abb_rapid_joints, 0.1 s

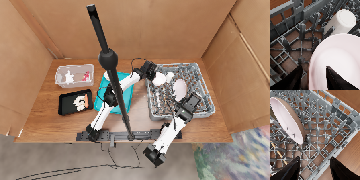R joints -42 37 47 -57 0 1, 159 -395 240, 52 -49 -70, -68 -73 0, 39. L joints -41 141 126 -30 9 -7, 459 -209 136, 39 -59 -70, -69 -70 20, 35. Camera -158 -20 1018, 48 -3 -88, -3 -100 1
T_ROB_R: MoveAbsJ [-41.6,37.0,47.1,-56.9,0.0,0.8], vmax, fine, tool0;
T_ROB_R: g_MoveTo 39.4;
T_ROB_L: MoveAbsJ [-41.4,141.4,125.9,-29.7,9.2,-6.6], vmax, fine, tool0;
T_ROB_L: g_MoveTo 35.4;

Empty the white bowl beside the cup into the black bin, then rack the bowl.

T_ROB_R: g_MoveTo 40.1;
T_ROB_L: MoveAbsJ [-40.9,139.6,128.7,-33.9,9.9,-6.5], vmax, fine, tool0;
T_ROB_L: g_MoveTo 35.7;
